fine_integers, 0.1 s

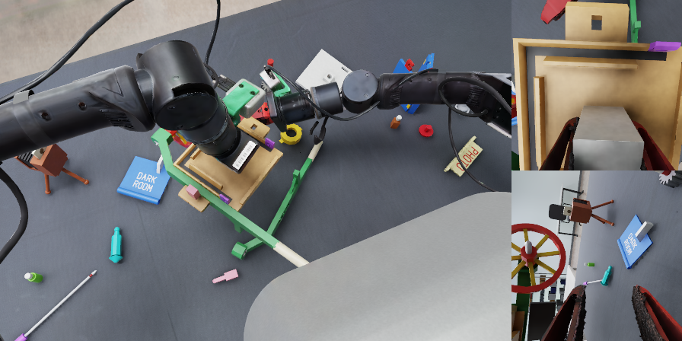R 522 -48 168, 28 92 -29, 13 -33 -93, 30. L 420 17 274, 12 -21 -97, -86 -51 1, 32. Camera 169 79 783, 37 -16 -91, -40 -92 0
52211,-4756,16844,-18759,656,-3608,3018,41976,1688,27408,26055,-14923,3091,3196

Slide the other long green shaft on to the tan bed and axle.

50070,-7666,15151,-19005,-602,-5940,3644,41981,1690,27420,26070,-14932,3096,0
